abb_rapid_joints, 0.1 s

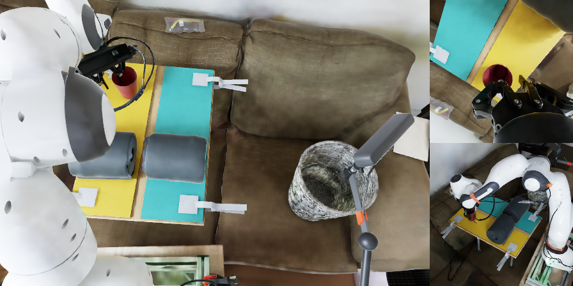R joints -1 19 10 -110 -13 126 -12, 596 71 610, -5 -13 -99, -48 87 -9, 42. Camera 3 -204 1413, 43 -6 -90, -1 -100 6
MoveAbsJ [-0.5,19.3,10.4,-110.3,-13.4,125.8,-11.5], vmax, fine, tool0;
g_MoveTo 42.2;

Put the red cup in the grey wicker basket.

MoveAbsJ [-0.5,19.4,10.1,-111.7,-13.8,128.6,-10.2], vmax, fine, tool0;
g_MoveTo 2.3;
